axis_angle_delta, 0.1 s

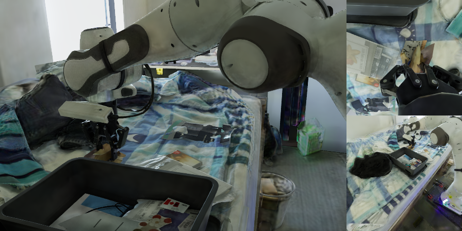R 692 -204 82, 1 0 -100, 100 0 1, 42. Camera 206 490 521, 35 -86 -36, -92 -38 0

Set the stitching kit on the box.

position: -0.9 -0.2 5.1; rotation: 0.12 -0.12 0.99 8.6; gripper: 3.0
